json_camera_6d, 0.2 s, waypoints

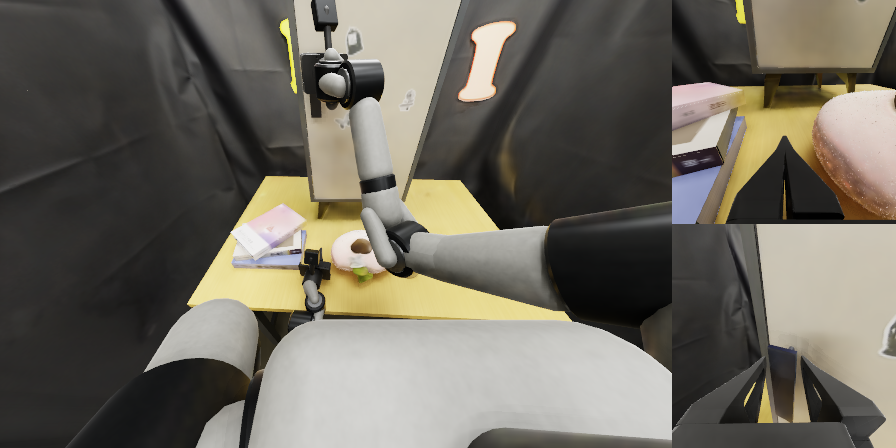R -57 -380 465, -41 -64 65, 91 -28 29, 43. L -54 97 671, 17 -69 70, 98 12 -13, 0. Base. Camera 597, -1 -71 -70
{"right": {"position": [-0.057, -0.380, 0.465], "rotation": [-0.001, -0.716, -0.698, 0.914, -0.284, 0.289], "gripper": 0.043}, "left": {"position": [-0.054, 0.097, 0.671], "rotation": [-0.006, -0.714, -0.700, 0.985, 0.117, -0.127], "gripper": 0.000}, "base": [0.000, 0.000, 0.000]}

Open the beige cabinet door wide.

{"right": {"position": [-0.058, -0.381, 0.463], "rotation": [0.001, -0.718, -0.696, 0.919, -0.274, 0.283], "gripper": 0.031}, "left": {"position": [-0.053, 0.097, 0.671], "rotation": [-0.007, -0.717, -0.697, 0.983, 0.121, -0.135], "gripper": 0.000}, "base": [0.000, -0.001, 0.000]}
